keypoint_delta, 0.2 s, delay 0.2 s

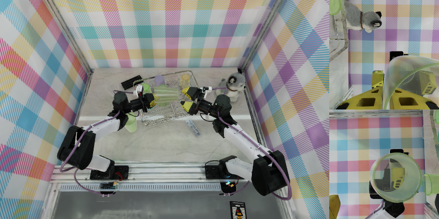R 80 667 454, -87 1 49, 0 100 -1, 91. L -49 709 479, 94 2 35, 1 -100 3, 5. Camera 960, -1 86 50, 100 1 0

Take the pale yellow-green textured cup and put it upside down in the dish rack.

R499502502499498501501507499 L499496499500504499500495500
